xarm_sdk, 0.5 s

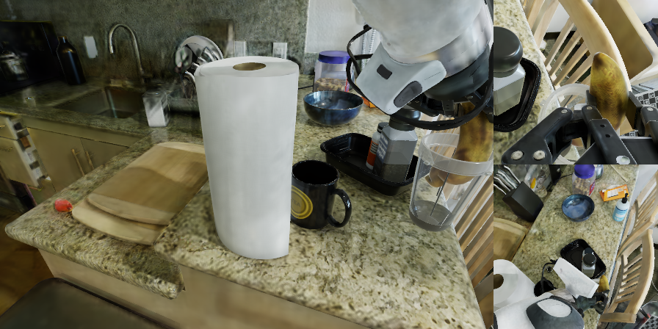R 381 68 208, -15 -77 -62, -93 -10 35, 33. Camera 270 566 373, 68 -51 -53, -60 -80 -2
arm.set_servo_cartesian([381.1, 68.3, 207.6, 150.7, -44.6, -62.6])
arm.set_gripper_position(324)

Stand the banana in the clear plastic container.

arm.set_servo_cartesian([382.5, 72.1, 171.8, 151.9, -42.8, -64.7])
arm.set_gripper_position(321)
